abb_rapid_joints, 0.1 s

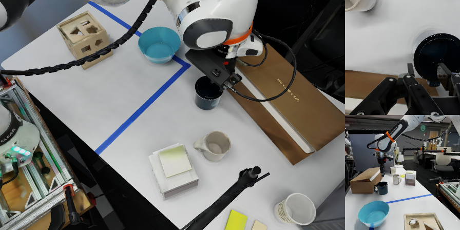R joints -25 33 2 -98 -3 133 -24, 621 -273 167, 1 -4 -100, -4 100 -4, 40. Camera 219 -544 842, 28 36 -89, 79 -61 0
MoveAbsJ [-24.9,32.9,1.9,-98.2,-3.5,133.1,-23.6], vmax, fine, tool0;
g_MoveTo 40.0;

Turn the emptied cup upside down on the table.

MoveAbsJ [-26.0,36.2,2.7,-93.1,-1.9,130.1,-25.2], vmax, fine, tool0;
g_MoveTo 39.9;
